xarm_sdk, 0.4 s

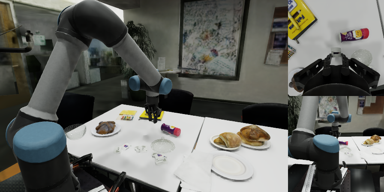R 626 36 92, 0 0 -100, -28 -96 0, 35. Camera -164 -453 512, 79 55 -28, 57 -82 -2
arm.set_servo_cartesian([625.5, 35.6, 91.9, -179.9, -0.2, -16.3])
arm.set_gripper_position(351)

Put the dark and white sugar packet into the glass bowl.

arm.set_servo_cartesian([586.3, 145.1, 92.0, -180.2, 0.1, -9.5])
arm.set_gripper_position(0)
